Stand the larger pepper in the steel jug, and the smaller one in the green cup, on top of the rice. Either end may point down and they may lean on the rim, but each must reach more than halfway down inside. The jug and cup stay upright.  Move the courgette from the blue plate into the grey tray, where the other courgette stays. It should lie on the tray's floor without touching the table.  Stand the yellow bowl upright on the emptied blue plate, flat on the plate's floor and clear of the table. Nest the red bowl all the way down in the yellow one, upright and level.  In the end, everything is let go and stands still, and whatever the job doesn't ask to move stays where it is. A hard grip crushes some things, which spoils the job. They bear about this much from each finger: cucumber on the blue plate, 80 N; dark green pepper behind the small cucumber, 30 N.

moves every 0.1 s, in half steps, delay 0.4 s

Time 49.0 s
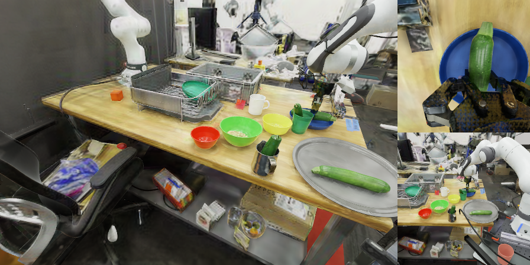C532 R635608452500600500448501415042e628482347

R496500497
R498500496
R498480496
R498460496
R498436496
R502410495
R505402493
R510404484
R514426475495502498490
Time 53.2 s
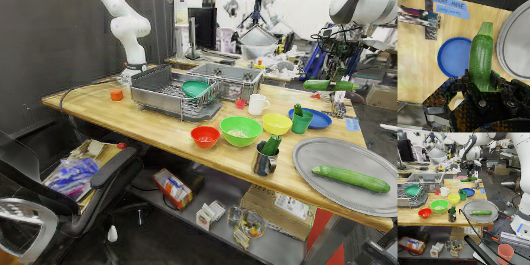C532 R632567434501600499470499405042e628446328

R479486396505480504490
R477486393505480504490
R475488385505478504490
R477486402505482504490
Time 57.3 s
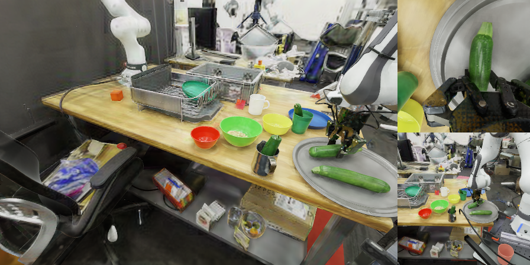C532 R622608385500600500512500401048e627446328

R504492500
R504492500
R504492498
R504492498
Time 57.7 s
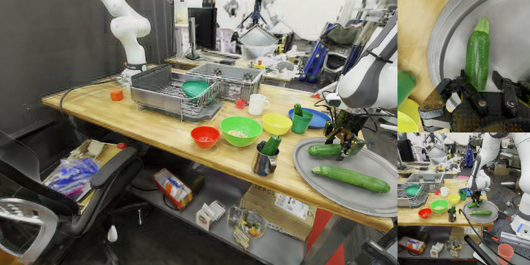C532 R622609385500600501511501401058e627446328

R504492498
R503494496
R502494495
R502496495
R503498492
R503500492
R500500491
R499500494
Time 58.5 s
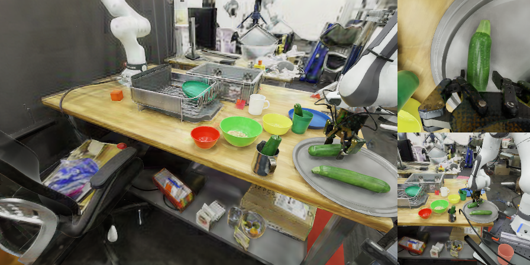C532 R622609386500600501511501401058e627446328

hold
hold
hold
hold
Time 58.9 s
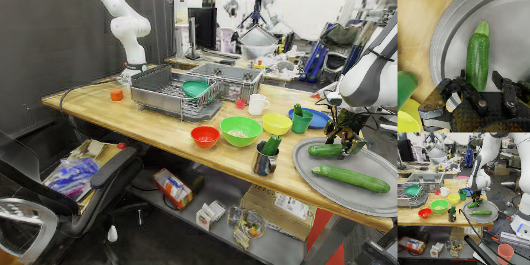C532 R622609385500600501511501401058e627446328

hold
R500474500
R500450500
R480422517504498500479
R458402533510498502479
R439416547514496502483
R429440550515498503492
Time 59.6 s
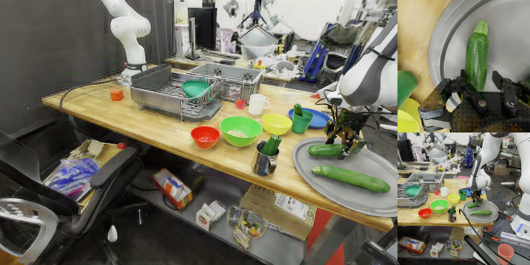C532 R622607385500600500512500401058e627444326

R428466552516498501500
R448490540512502501500
R448496551513502500500
R443496565516502501500
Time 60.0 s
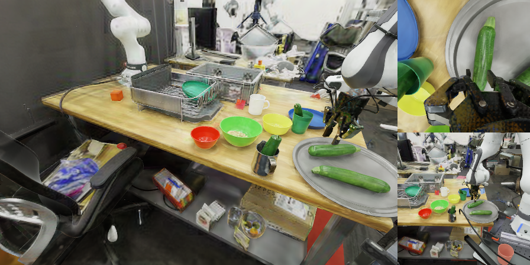C532 R615594391498600506515506401036e625438320

R436494577519500502500
R447502568517502503500
R450508566516502501500
R455512561516502501500
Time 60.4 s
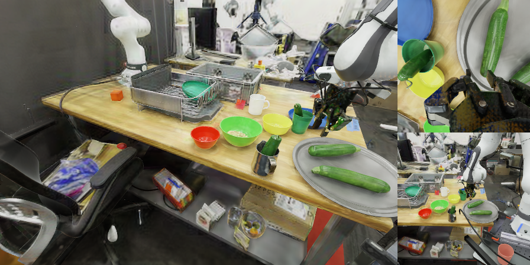C532 R607591394497599510517510402036e623437318

R457512560514502502500
R461512556514502502500
R468514552512504501500
R473514548512504501500
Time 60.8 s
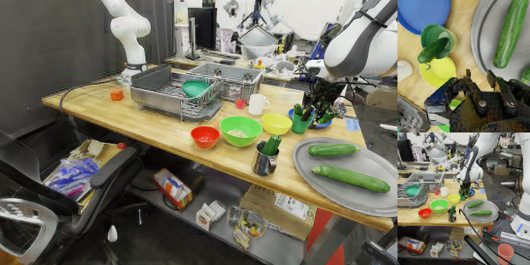C532 R599587401496599516519516403036e620438317

R477516543510504502500
R478516540510504502500
R480516540509504500500
R479514538509504500500
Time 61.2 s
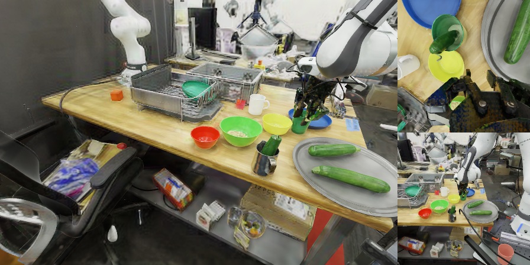C532 R594586405495598520521520404036e618439318

R476514537509504500500
R481516534509504500500
R488518529507504501500
R493518526507504501500
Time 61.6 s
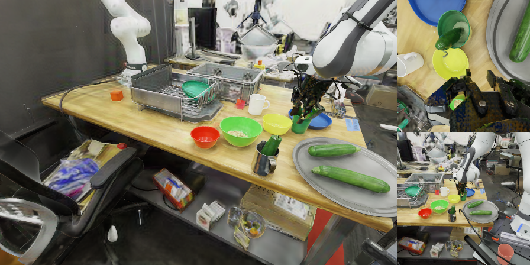C532 R591586408494597522521522405036e617440319

R496518527507506501500
R495518525507506501500
R495518525505506502500
R495518521
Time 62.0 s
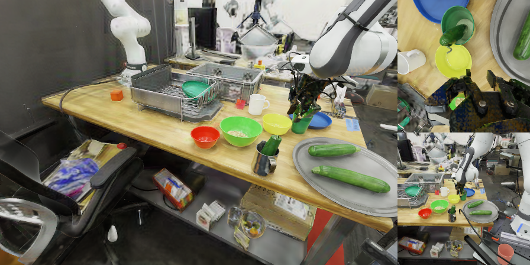C532 R590585409494597523522523405036e616440319

R497514515
R497508511
R498502505
hold
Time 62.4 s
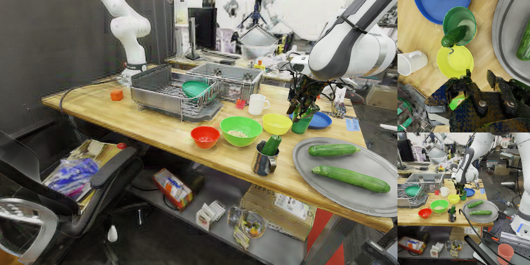C532 R589586411495597525520525405036e615441320

R501494497
R500494496
R502494495
R499494494
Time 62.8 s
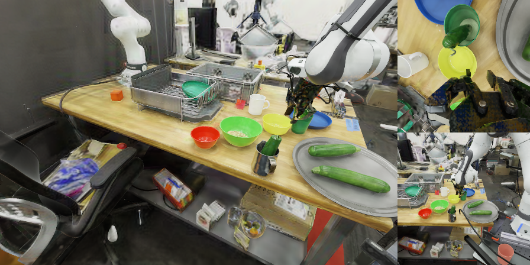C532 R589588413495597526519526405036e614443322

R499496494
R499496494
R499494494
R500494496
R502496495
R501498493
R503500492
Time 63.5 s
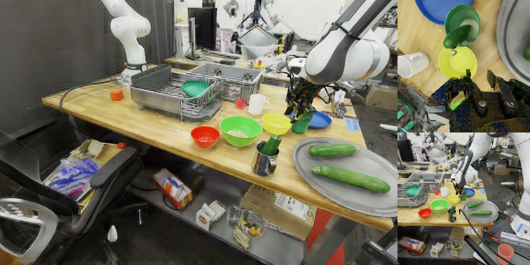C532 R589588413495597526519526405036e615443322

R503500492
R502500495
hold
hold
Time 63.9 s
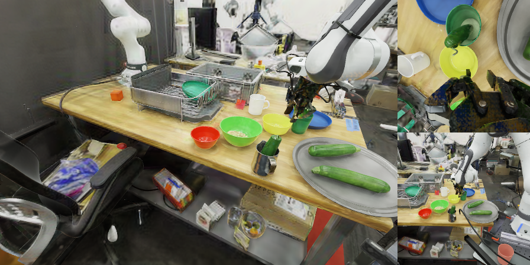C532 R589588413494596526519526405036e615443322

hold
hold
R498520505
R498540510
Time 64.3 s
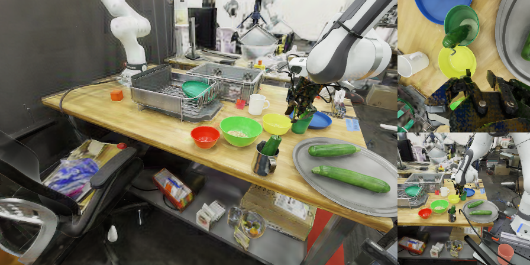C532 R589588412494597526519526405036e615443322

R497566517
R496586527
R494588537
R492582542
R490570541506498499500
R490560539507498501500
R490544534507498501500
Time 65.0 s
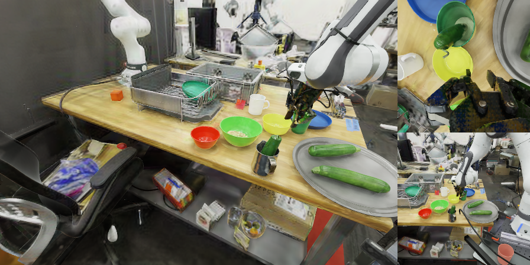C532 R589593411495597523519524405036e614446324

R493530530
R494522528
R495516525
R494514523
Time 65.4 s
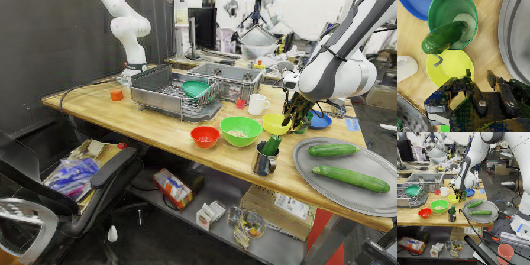C532 R589601413495597523519524405036e613452329

R495516521
R496516518503498501464
R497514513502498499464
R500510509502500499467
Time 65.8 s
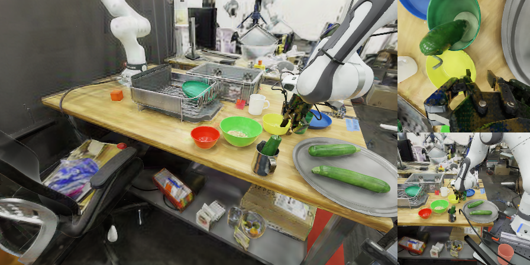C532 R589603414495597524519525405036e613454331

R500502504500500500477
R501498502500500500486
R502496499500500500494
R502498495497500499495
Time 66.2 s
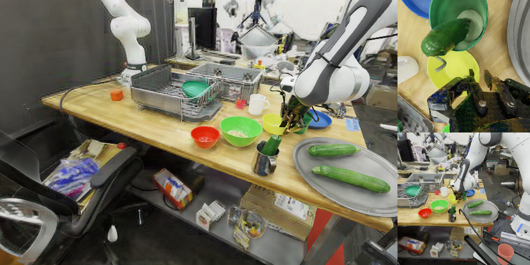C532 R588605416494597525519526405019e612456332

R501498493497500499495
R501498493
R501498493
R501498493
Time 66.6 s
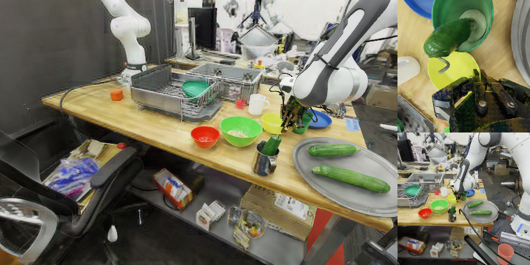C532 R588605417494596526519527406006e612456332

R501498493
R490482494
R479464495
R462432497
R451402500
R456382502
R467372501
R485386497502506499495
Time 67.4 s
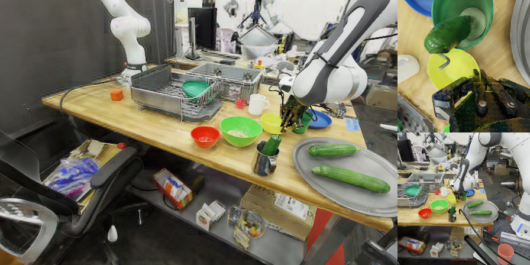C532 R586604417494597525520526406006e612455331

R499406494502506499495
R508442489500506500495
R512470487500506500495
R512488487499506498495
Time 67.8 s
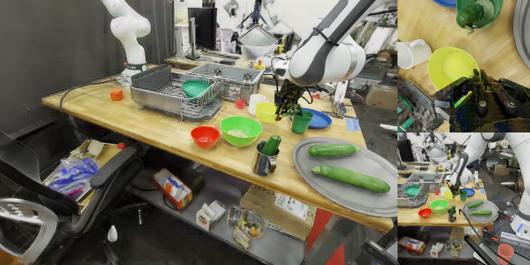C532 R579589418493597525522526406006e610448325

R511494490499506498495
R508494494502506499495
R506492495502506499495
R504492495
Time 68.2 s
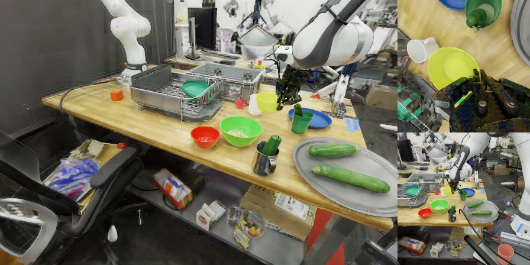C532 R578580418493597525522526406006e612443320

R501492497
R499492498
R500496500
hold
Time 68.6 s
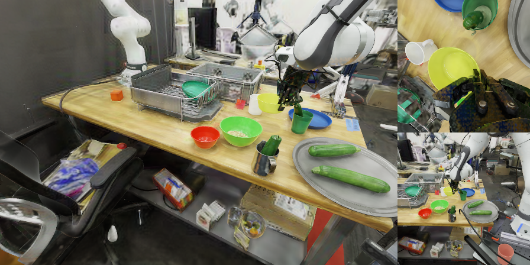C532 R579581417494597525520525405006e612442320

hold
hold
R499502503
R497502504
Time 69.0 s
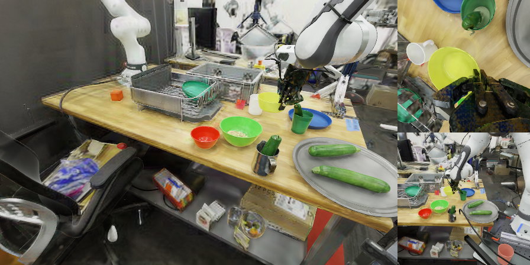C532 R579579417495597525519526405006e612442319

R497502504
R499502503
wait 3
R499476503
R501450502
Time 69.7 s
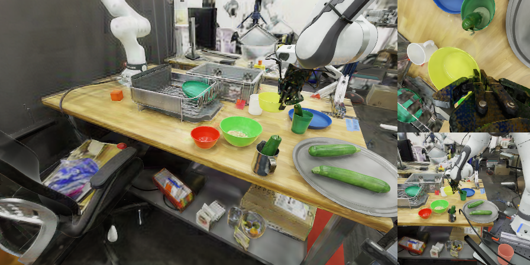C532 R579579417495597526519526405006e612441318

R513406507
R526372507
R558362513
R585364517495504498495
R601402518493502499495
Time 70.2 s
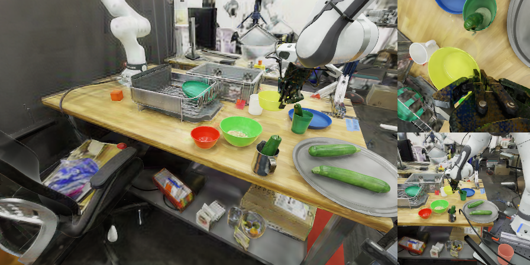C532 R579577418494596527520527406006e613440317

R605438521493500499495
R600468521493498499495
R570488514493496499495
R562496516494496501495
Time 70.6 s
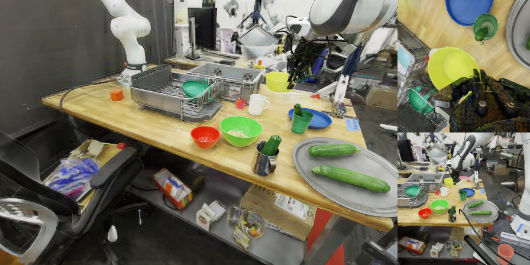C532 R586558422495596528517529406006e618433311

R560496521495496503495
R571496529495496503495
R559496528495496503495
R564502533493496504495
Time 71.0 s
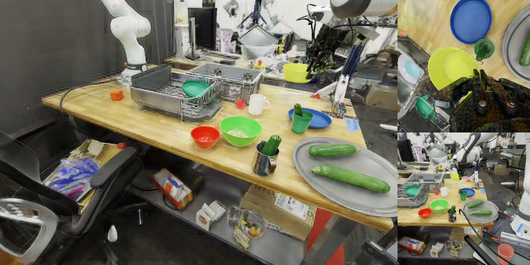C532 R602553426497596528516529406006e624431309

R563510535493496504495
R570518541493496504495
R555518537495496503495
R550536537495496503495
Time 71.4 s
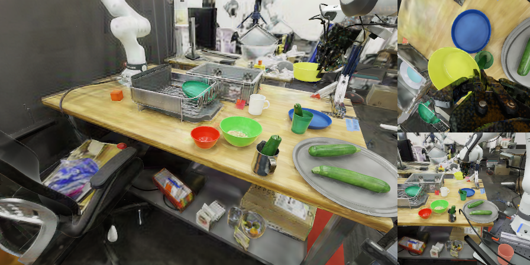C532 R613552429497596529516529406006e627431310

R545550535496494505495
R547564539496494505495
R534554536496496505495
R525564536498496505495
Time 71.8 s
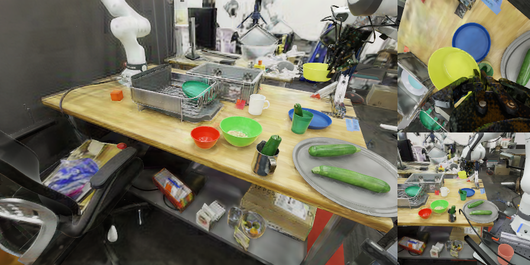C532 R625554433498596528515528405006e630433314

R514576536500496504495
R510588533501496506495
R507576530500496504495
R501580529
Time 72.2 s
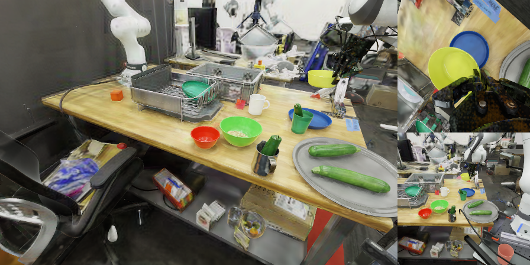C532 R633562435498597525516525405006e631437319

R496584527503496505495
R493592526503496505495
R492578524503498505495
R494582523
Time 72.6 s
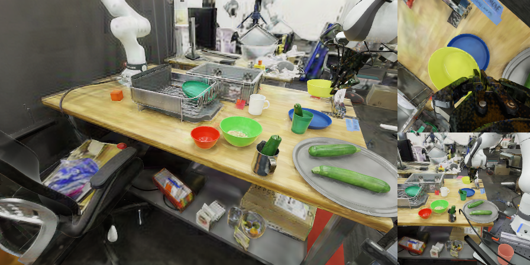C532 R636572436498597525516525404006e632442325

R494578523503498505495
R494574523501498506495
R494564523501496506495
R494554523501496506495
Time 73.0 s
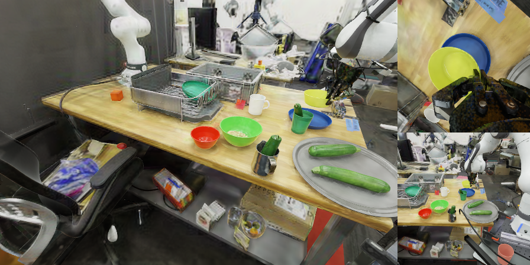C532 R636585436498597525516525405006e633449331

R494546523503498505495
R493540522503498505495
R492536520
R492528520503498505495
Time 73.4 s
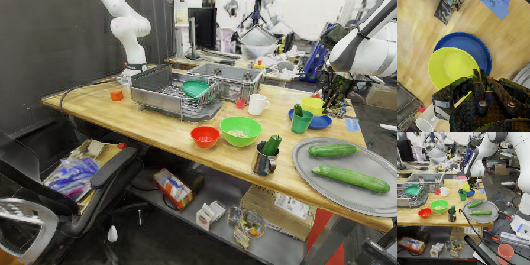C532 R636594436498597525516525404006e633454335

R494526519501498506495
R494526519501498506495
R494526519501498506495
R493526517
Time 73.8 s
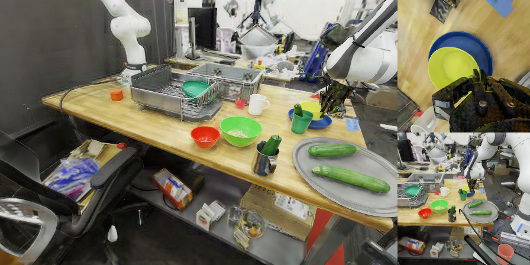C532 R636599437498597525516525405006e633457338

R493522517
R493516517
R493512517
R495508516
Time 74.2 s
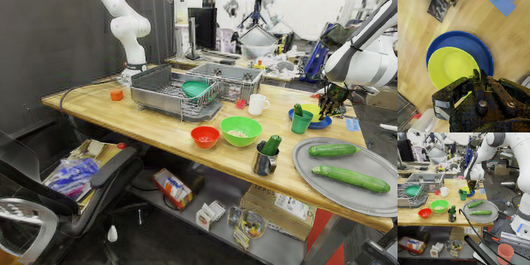C532 R636601437498597525516525404006e634459339

R495508516
R496508513
R497506508501498502519
R497504504500498500519
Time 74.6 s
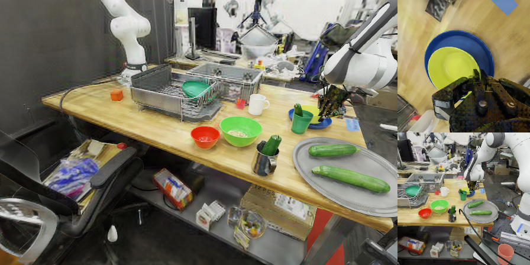C532 R635603438497597525516525405006e634461340

R498502501500500500517
R497500499500500500508
hold
hold
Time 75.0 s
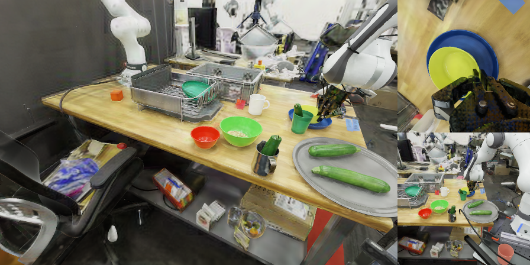C532 R635604439495596526516526405012e635462340

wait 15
R502474490
R503448485
R500402478500496500512
R496366471500492500512
R480342461497486499509
R465332453496480500500
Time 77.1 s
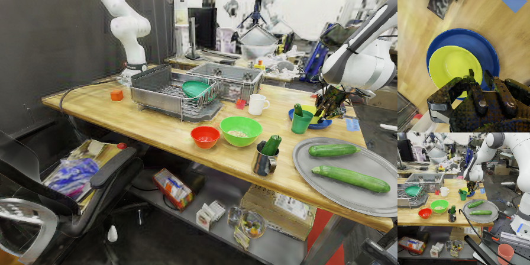C532 R635603439495596526516526405024e635461340

R439344441495476498500
R420360431495474498500
R414398427495478498500
R414430429495482498500
